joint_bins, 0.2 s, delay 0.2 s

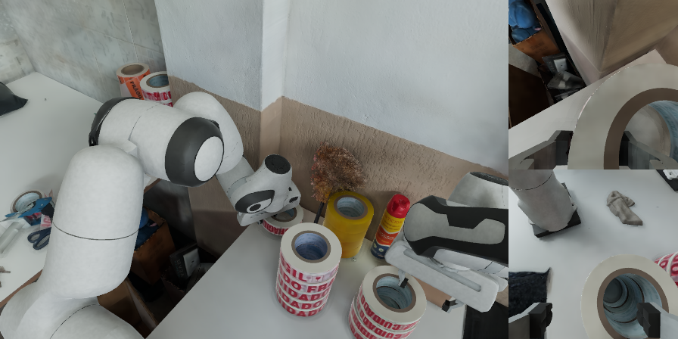R joints 10 -21 -6 -160 6 123 -113, 306 -266 219, -27 10 -96, 37 93 0, 77. L joints -13 34 -3 -122 33 160 -42, 557 134 56, 17 12 -98, 64 -77 2, 35. Camera -126 -6 873, 73 19 -66, 26 -97 0

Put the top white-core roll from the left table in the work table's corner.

128 128 128 128 128 128 128 255 128 127 128 128 128 128 128 0
